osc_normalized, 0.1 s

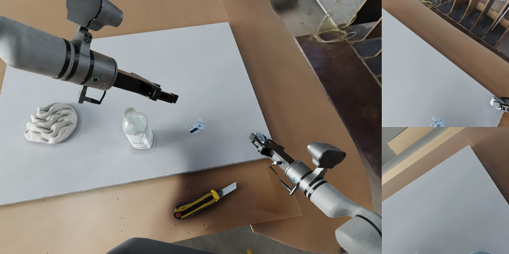R 441 -137 68, 72 55 -43, 29 -79 -53, 36. L 407 128 291, 37 -52 -77, -53 -80 29, 55. Camera 128 17 708, 44 8 -89, 17 -99 0

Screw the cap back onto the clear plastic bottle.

[-0.010, -0.040, -0.005, 0.047, 0.049, -0.044, 0.30, 0.000, 0.000, 0.000, 0.000, 0.000, 0.000, -0.77]
